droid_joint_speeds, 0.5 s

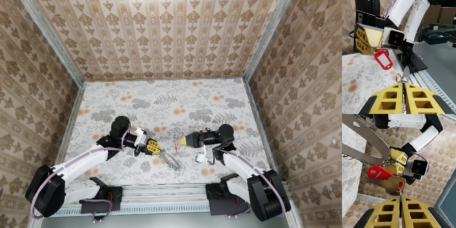R joints 14 63 19 55 -80 -98, 165 -83 250, -11 99 2, -32 -6 95, 2. L joints -38 69 36 10 72 23, 139 15 233, -31 -94 -12, -95 31 1, 2. Camera -148 -39 973, 53 -1 -85, -3 -100 -1

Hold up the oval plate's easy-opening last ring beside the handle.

[0.00, 0.00, 0.00, 0.00, 0.00, 0.01, 1.00, 0.00, 0.00, 0.00, 0.02, 0.02, 0.00, 1.00]
